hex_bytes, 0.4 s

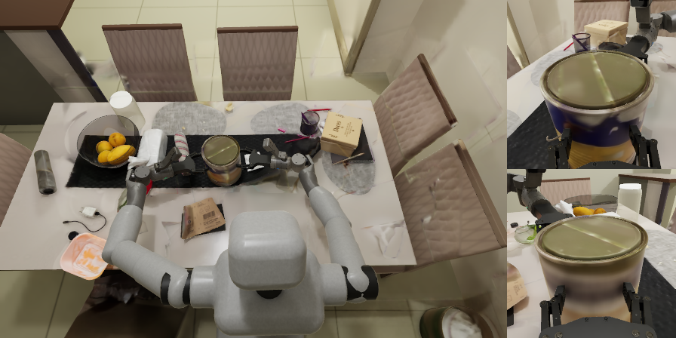R -58 1074 644, -98 9 17, 17 0 99, 72. L -219 1069 622, 88 24 41, 42 1 -91, 72. Camera 1220, 0 88 48, 100 0 0

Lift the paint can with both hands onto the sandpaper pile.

85A7E283682682C7F015185F81D8397F2819801168
